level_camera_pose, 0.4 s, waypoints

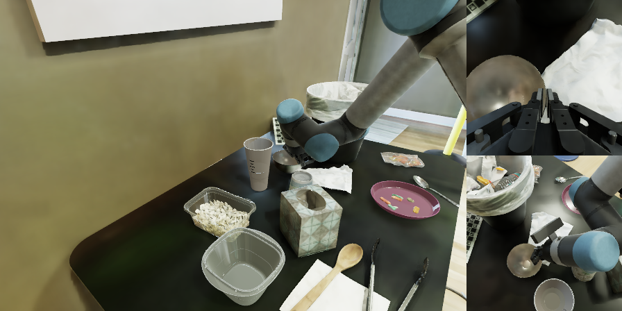R 231 487 850, 29 84 45, 71 13 -69, 6. Camera 553, -2 47 88, 100 4 0
R558622462529584545571513431006

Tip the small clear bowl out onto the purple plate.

R558622463529584545571513431000
